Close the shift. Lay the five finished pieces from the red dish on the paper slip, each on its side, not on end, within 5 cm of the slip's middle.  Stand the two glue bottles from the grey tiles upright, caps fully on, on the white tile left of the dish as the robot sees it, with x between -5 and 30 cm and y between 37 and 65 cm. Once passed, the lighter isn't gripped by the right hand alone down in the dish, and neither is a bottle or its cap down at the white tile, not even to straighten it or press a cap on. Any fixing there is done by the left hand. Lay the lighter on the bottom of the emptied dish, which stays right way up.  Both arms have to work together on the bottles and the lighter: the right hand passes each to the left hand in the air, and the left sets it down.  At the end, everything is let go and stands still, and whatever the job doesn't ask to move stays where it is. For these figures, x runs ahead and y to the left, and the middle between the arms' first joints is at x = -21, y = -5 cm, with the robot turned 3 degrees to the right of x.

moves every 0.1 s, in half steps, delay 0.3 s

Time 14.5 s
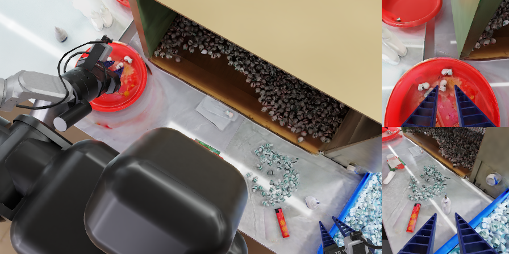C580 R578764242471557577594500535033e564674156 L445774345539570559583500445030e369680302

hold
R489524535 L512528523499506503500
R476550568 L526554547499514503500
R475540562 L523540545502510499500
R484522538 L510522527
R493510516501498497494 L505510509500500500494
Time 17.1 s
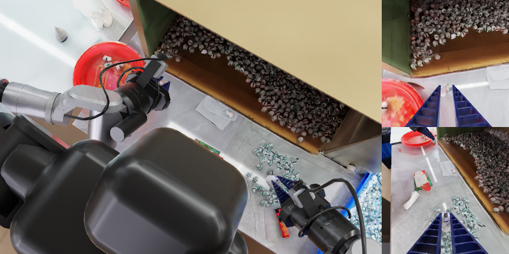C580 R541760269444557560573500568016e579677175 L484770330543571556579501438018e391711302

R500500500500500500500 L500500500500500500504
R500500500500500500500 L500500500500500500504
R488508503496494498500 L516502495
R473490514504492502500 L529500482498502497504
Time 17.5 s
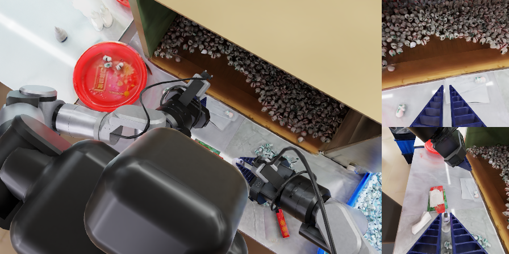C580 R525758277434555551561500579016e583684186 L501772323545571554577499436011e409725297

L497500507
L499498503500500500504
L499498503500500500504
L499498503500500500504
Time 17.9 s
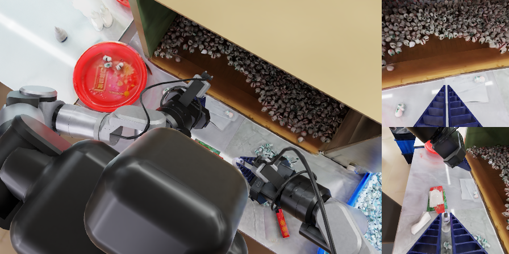C580 R524759277434557549559500581016e583684186 L503773322545571554578499437004e409725297

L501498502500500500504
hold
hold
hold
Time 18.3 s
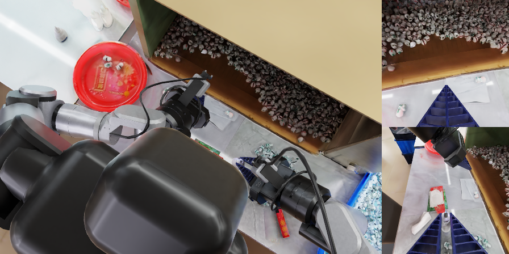C580 R524759277433557549559500581016e583684186 L503772322545571555578499437000e407722300

hold
L441504508482500516524
L384506517463502532524
L364496534459502537516
L367494532459502537500
L422494526480498521500e470466521
L478496518e493498497
hold
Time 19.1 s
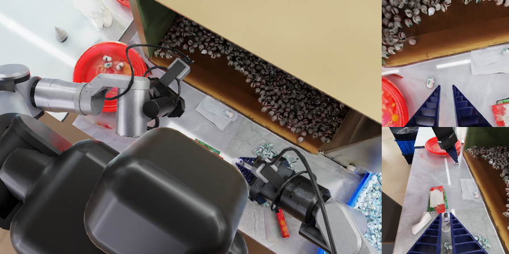C580 R524759277433557549559500581016e583684186 L477774324524593527575499434023e399715307

hold
hold
hold
L509536511499502498500
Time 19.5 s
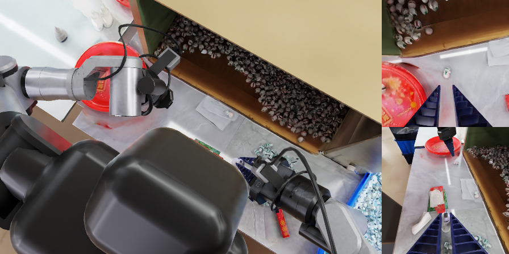C580 R524759277433557549559500581016e583684186 L474774326522594527576501436023e397712308

L519572519
L508564514
L503536505
L502514503500500500494
L500506500500500500494
L500502500500500500488
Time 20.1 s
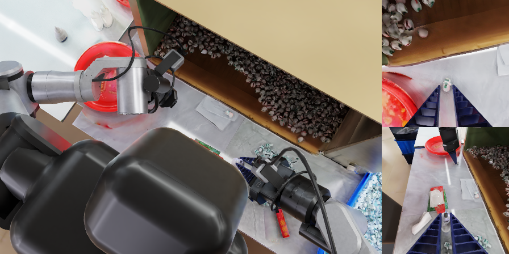C580 R524759277433557549559500581016e583684186 L477784330523594526576500435023e398714307

L500502500500500500490
L500502500500500500492
L500502500500500500495
L516468483500500500495
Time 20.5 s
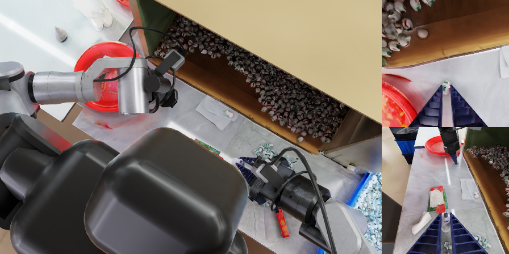C580 R524759277433557549559500581016e583684186 L477785330523594526576500435015e399714307

L531432470500500500504
L587442463
L628474468501500497500
L643494466
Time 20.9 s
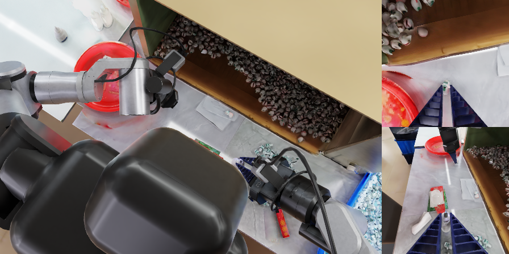C580 R524759277433557549559500581016e583684186 L479779326521594526576500435014e405716307

L639496471501498502500
L592526481
L545556493
L509552499
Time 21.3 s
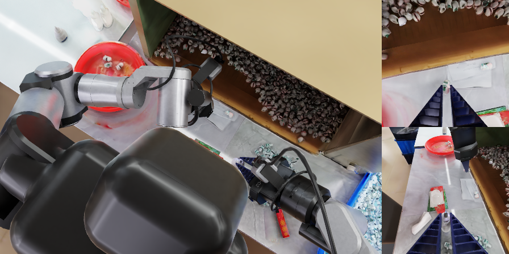C580 R524759277433557549559500581016e583684186 L507775319523594526577499436014e426720308

L501528497e501496506
L498510501500500500514e498492513
L499500503500500500507
hold
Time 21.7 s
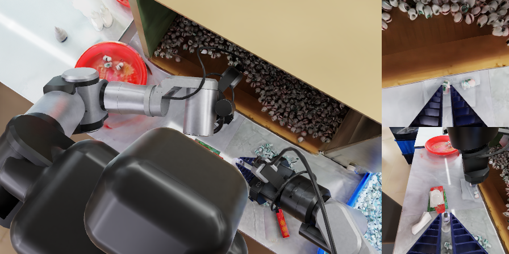C580 R524759277433557549559500581016e583684186 L513784318522594526577500436014e435721307

hold
hold
hold
L490468495500500500520
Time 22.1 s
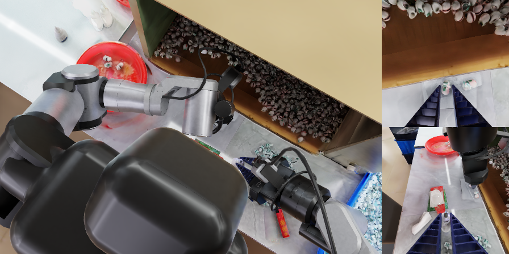C580 R524759277433557549559500581016e583684186 L513784319522594526577500436021e435720308

L480438486500500500520
L473426498510524489512
L464430510520548479500
R453498522500484500500 L447438509521556473500
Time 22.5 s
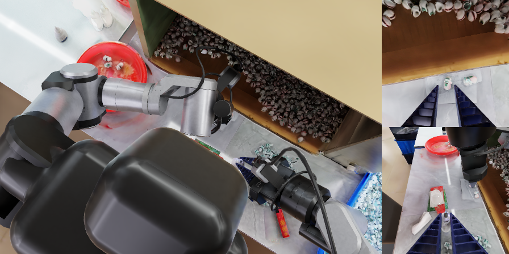C580 R524759277433557549559500581016e583684187 L510778317521594526577500437039e430719310

R405498544500470500500 L442442498518558472500e335432521
R384492559502462499500 L429454483514556470500
R386494556502462499500 L418464466512556469500
R387494557502462499500 L403482442507554473500
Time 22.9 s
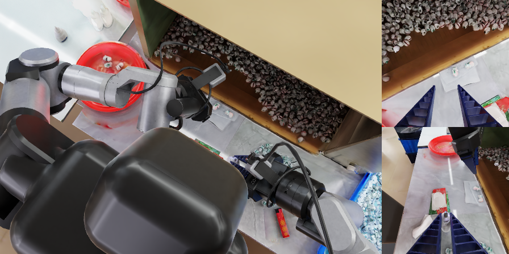C580 R514759281429557541550501586016e582689195 L501765320548584526548500412041e406708313

R389498556500462500500 L398492429504552472500
R388496559502462499500 L391500421501552471500e423354458
R389498556502464499500 L382504415498554471500e459374476
R437498534500480500500 L417506445498534482500e484424489
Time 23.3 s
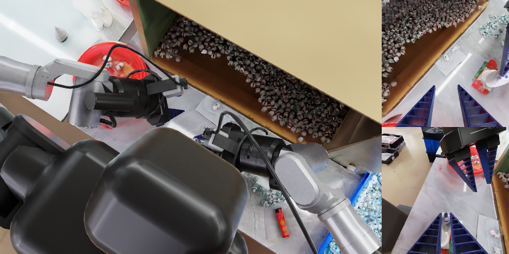C580 R490758292420556520524501597016e576701220 L485759311572569508511500401041e377684310

R487502513 L453510473497516495500e496468498
R507504503 L487506494
hold
hold
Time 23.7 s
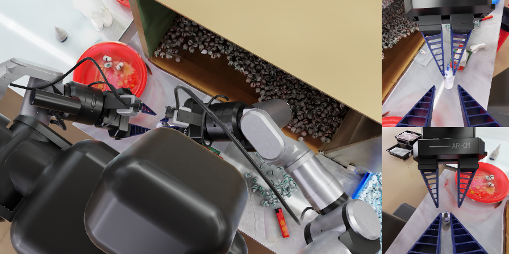C580 R476757299418556507509500600016e567705239 L470759300580559489487499401041e370668306

hold
L525520499503490501500
L552540496503480501500
L550530490499488498500
L532516495
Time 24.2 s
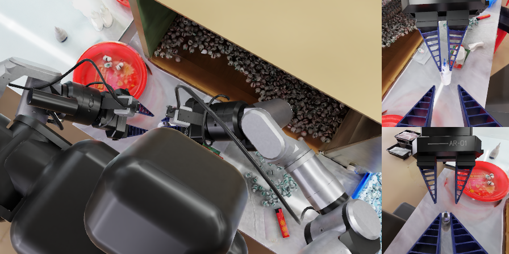C580 R476757299418556507509500600016e567705239 L471762301580560492490501401041e370671305

L513510502500500500494
L503506501500498500494
L498504501500498500487
L500500500500500500487
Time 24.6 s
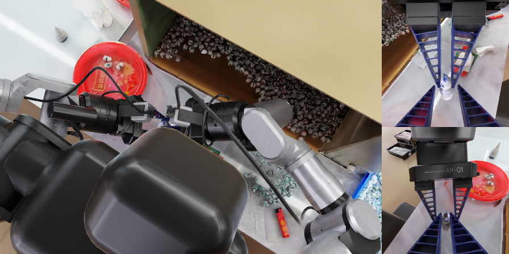C580 R476757299418556507509500600016e567705239 L479766299581559496495500400039e370682303

L501500502500500500487
L500500500500500500487
L500500500500500500487
L500500500500500500494
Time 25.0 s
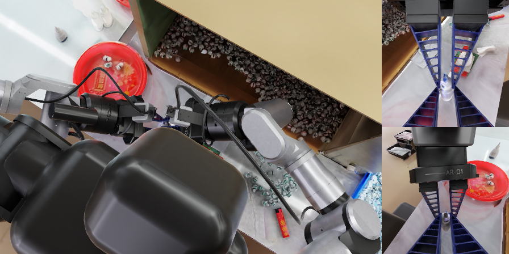C580 R476757300418556507509500600016e567705239 L479766300581559496495500400024e370683302

R502500499500500500519 L500500500500500500494
R502500499500500500519 L500500500500500500494
R503496498500500500513 L500500500500500500504
R508494498
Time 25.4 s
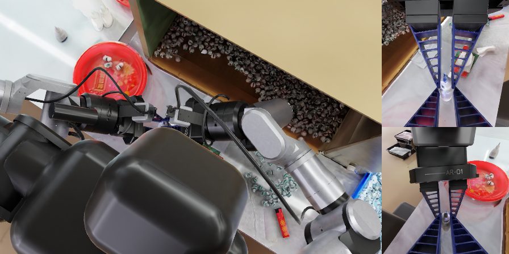C580 R476757300418556507509500600021e567705239 L479766300581559496495500400023e370683302

R539482488501504497494 L467500504
R570470476501508497494 L431500507
R589490446499524491500 L404508535499478503500
R595516421499540487500 L396508559499456503500
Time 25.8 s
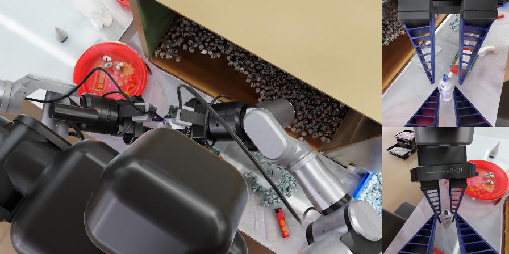C580 R480756298418557508510501599032e571703233 L477766300581558496495500400023e368681299

R591526400496542486500 L390510572501446502500
R589524401494542487500 L387510576501444502500
R590524402494542487500 L388510578498442501500
R589524401493542488500 L389508580500442500500
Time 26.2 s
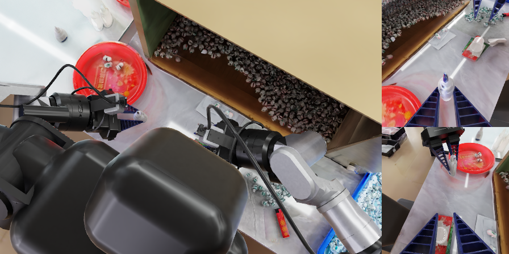C580 R500758285428565526535500594029e581694211 L457767310580558516520500402023e361675284

R589524401491544489500 L391508578501442502500
R592526401491544489500 L390508577501442502500
R592528401489544490500 L391506578500444500500
R592530401488544491500 L391506578500444500500
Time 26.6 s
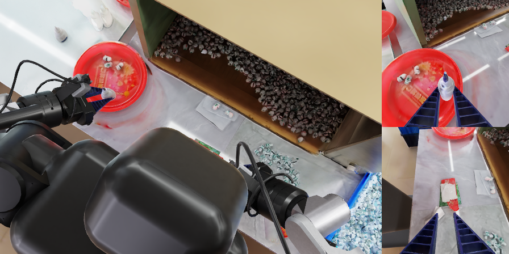C580 R521764266447573544563500577029e583678185 L435769326566559547558500419023e359676263

R592528401486542492500 L393506577501442502500
R594530400486542492500 L393506577502442499500
R598532400484544493500 L395506578502442499500
R605532396484548493500 L397510577500442500500
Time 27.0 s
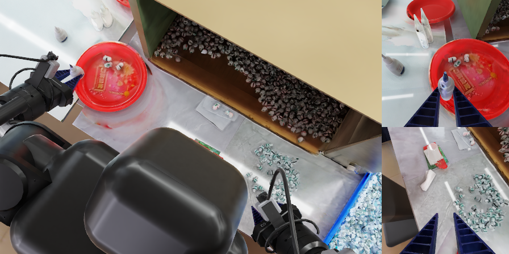C580 R541769246468579552585500553029e578661172 L412770342541559569586500449023e363685249

R569520429490530495500 L440530551502466499500e552586489
R524506474496508498500 L475552525503490501500e538560505
L493546507
L498528501
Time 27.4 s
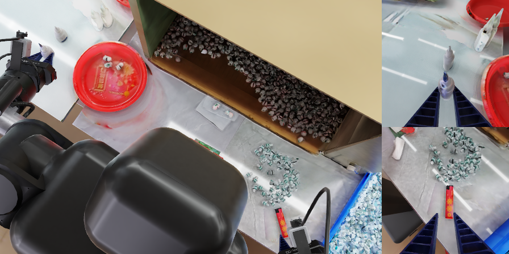C580 R558775229486585550596500528029e573654165 L394774355514559579598501482023e371698243

L503510501500500500518
L500504500500500500518
L501500502500502500512
hold
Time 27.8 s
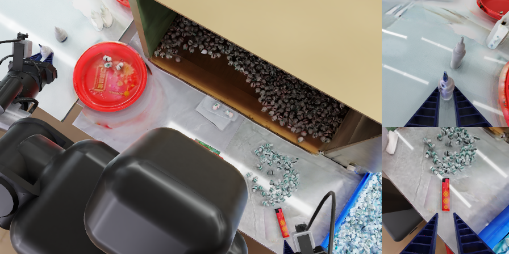C580 R558775229485585550596500528029e572653164 L393781356513559580599500484028e374704244

hold
hold
hold
L496478470
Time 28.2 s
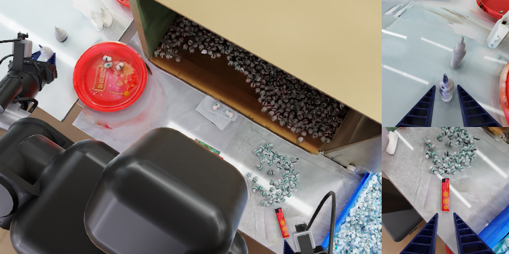C580 R558774229485585550596500528029e572653164 L393781356514559580599500483040e374703243

L491456440
L518452419506508499486
L549458411512518497486
L585478424508528498491
L607490444506536499500
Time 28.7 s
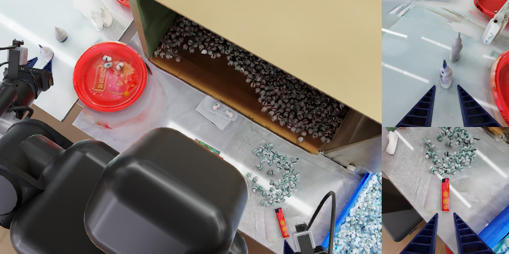C580 R559774229485585550596500528029e572653164 L393774346515557580598500481035e374697237

L606496482489550505500
L591506503469558514500
L596500530467562523500
L600504537469562526500
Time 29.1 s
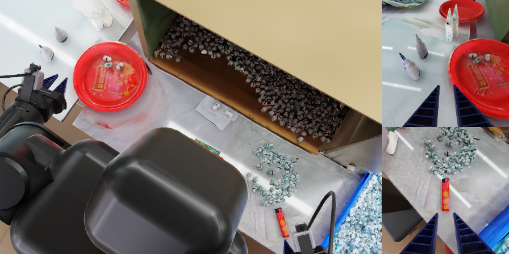C580 R559774229485585550596500528029e572653164 L411772334535558574590500457026e370687240

L603502545476564529500
L595508540480560529500e555442724
L554502530489536521500e549468627
L516496518498512508500
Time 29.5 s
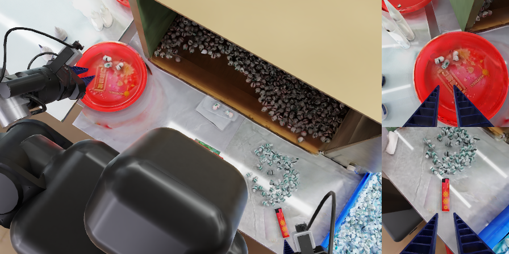C580 R559774229485585550596500528029e572653164 L432773341548579538562499422026e360674278

hold
hold
hold
hold
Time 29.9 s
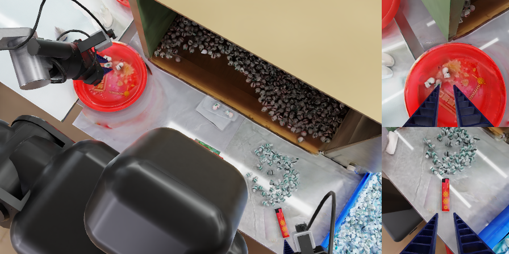C580 R559774229485585550596500528029e572653164 L438774344546585526549500413026e366669300

L517530513500494500500
L536562520500488500500
L533550515500492500500
L519524512
L505510509501502502494
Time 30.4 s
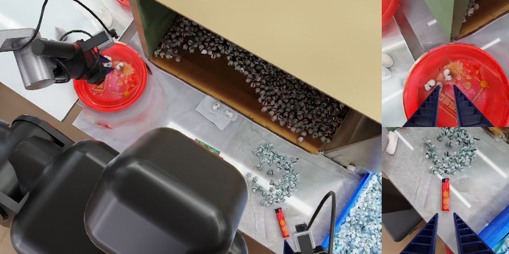C580 R559774229485585550596500528029e572653164 L441780346545585528553500415026e367675300

L501506502500500500494
L500502500500500500488
L499502498500500500488
L500500500500500500490
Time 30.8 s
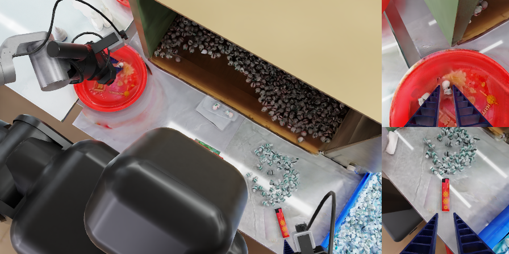C580 R559774229485585550596500528029e572653164 L444783347545585528553500415021e369685299

L500500500500500500493
L500500500500500500495
L500466481500502500495
L500432462500502500504
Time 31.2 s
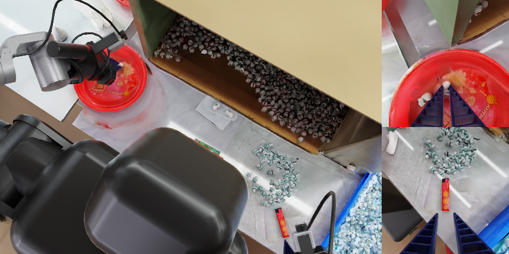C580 R559774229485585550596500528029e572653164 L444783347545585528553500416012e368683299

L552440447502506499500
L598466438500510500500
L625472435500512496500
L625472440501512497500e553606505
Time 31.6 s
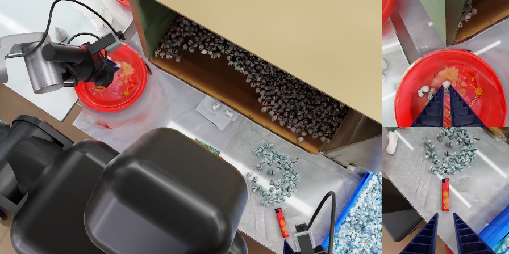C580 R559774229485585550596500528029e572653164 L446775341544585528553501415012e368683298

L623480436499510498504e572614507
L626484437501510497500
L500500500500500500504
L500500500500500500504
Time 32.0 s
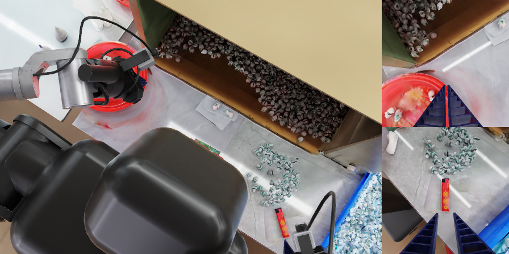C580 R559774229485585550596500528029e572653164 L470771329546585525547500412004e374697298

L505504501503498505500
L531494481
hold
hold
